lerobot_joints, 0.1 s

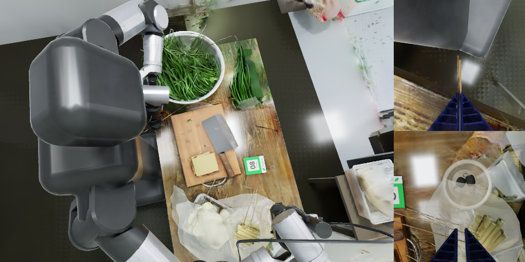R joints -56 -65 35 -80 -72 87 -64, 463 -367 217, 21 -1 -98, -6 -100 0, 11. L joints -45 53 -98 -129 -141 -61 -32, 50 122 13, -26 -16 -95, -41 91 -5, 4. Camera 212 -190 1057, 5 23 -97, 98 -19 0
{"right_j1.pos": -56.2, "right_j2.pos": -65.3, "right_j3.pos": 35.5, "right_j4.pos": -80.2, "right_j5.pos": -71.5, "right_j6.pos": 87.0, "right_j7.pos": -64.1, "right_grip.pos": 11, "left_j1.pos": -45.3, "left_j2.pos": 52.5, "left_j3.pos": -98.0, "left_j4.pos": -129.0, "left_j5.pos": -140.9, "left_j6.pos": -60.6, "left_j7.pos": -32.2, "left_grip.pos": 3}

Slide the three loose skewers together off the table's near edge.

{"right_j1.pos": -56.2, "right_j2.pos": -65.3, "right_j3.pos": 35.5, "right_j4.pos": -80.2, "right_j5.pos": -71.5, "right_j6.pos": 87.0, "right_j7.pos": -64.1, "right_grip.pos": 10, "left_j1.pos": -45.2, "left_j2.pos": 52.6, "left_j3.pos": -97.9, "left_j4.pos": -129.0, "left_j5.pos": -141.0, "left_j6.pos": -60.5, "left_j7.pos": -32.6, "left_grip.pos": 16}
